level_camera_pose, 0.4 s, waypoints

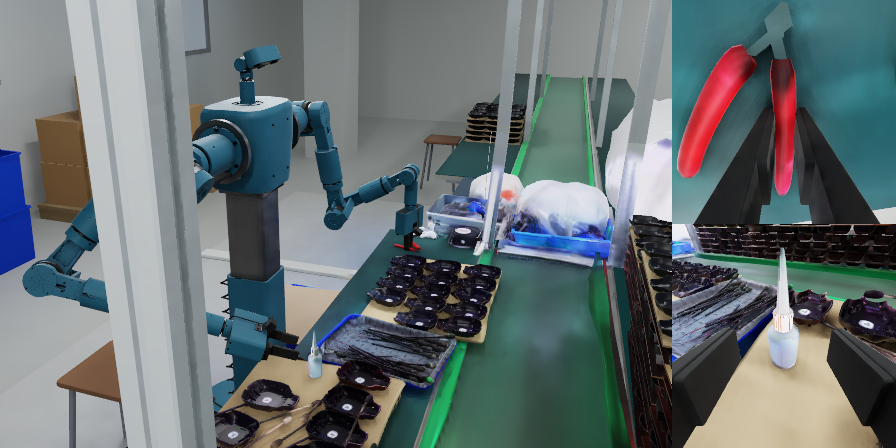R -103 784 1292, 93 35 7, 7 1 -100, 57. L 276 900 2211, -1 100 0, -58 -1 -81, 11. Camera 913, 0 34 94, 100 0 0
R474696573593535507507501400057 L569725803499600500442499419011

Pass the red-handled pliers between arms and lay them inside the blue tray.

R480693596592536516517500401058 L569711795499600500445499417000
